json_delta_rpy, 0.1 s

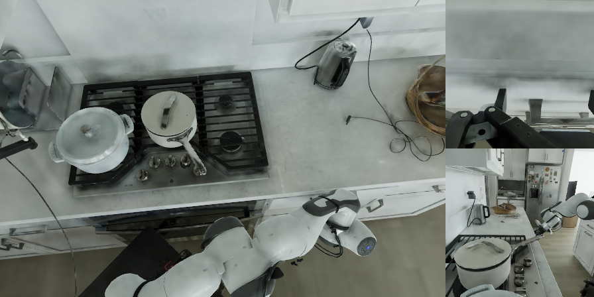R 739 -225 -117, 48 49 -73, 72 -70 0, 88. Camera 195 -135 1050, 35 29 -89, 64 -77 0

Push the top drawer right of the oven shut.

{"arm": {"position": {"x": 1.6, "y": 1.5, "z": 0.5}, "rotation": {"roll": 0.1, "pitch": 0.1, "yaw": 0.2}}}
